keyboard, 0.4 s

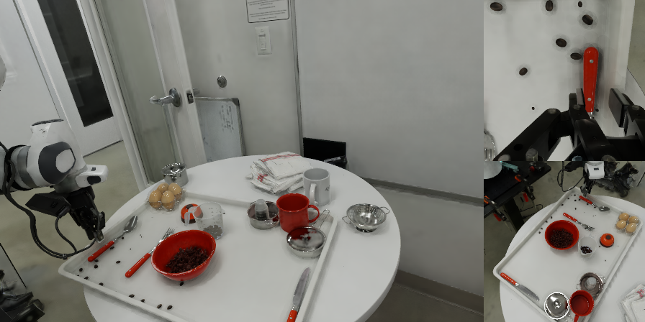R -491 511 711, 0 100 -1, -88 0 48, 28. Camera 576, -6 43 90, 99 14 0

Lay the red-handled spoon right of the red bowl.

> d2 f15 w1
